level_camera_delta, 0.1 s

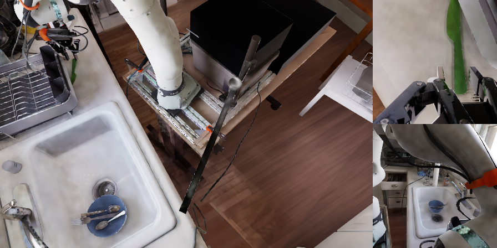R -557 860 767, 2 96 -27, -100 1 -3, 38. Camera 918, 0 90 43, 100 0 0

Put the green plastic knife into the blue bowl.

R486502508502502502499
